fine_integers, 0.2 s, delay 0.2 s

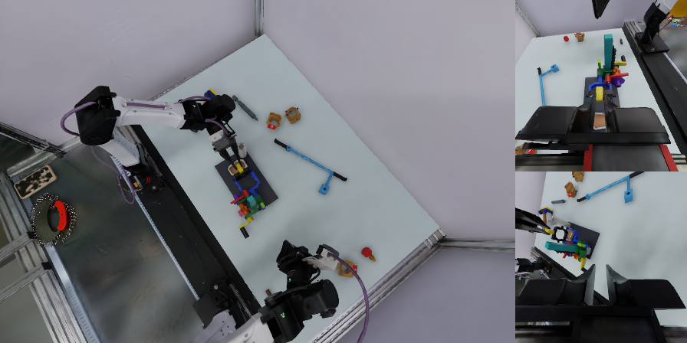R 280 -243 191, 59 57 -57, 35 -82 -46, 22. L 299 65 158, -7 -98 -20, -100 8 -5, 14. Camera 217 -169 955, 15 21 -97, 81 -59 0
27964,-24260,19114,-23577,-2078,-9547,2189,29947,6516,15846,12692,-14376,10916,1414

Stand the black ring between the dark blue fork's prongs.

27977,-24289,19099,-23579,-2075,-9547,2286,30516,6649,14500,12772,-14302,10964,0
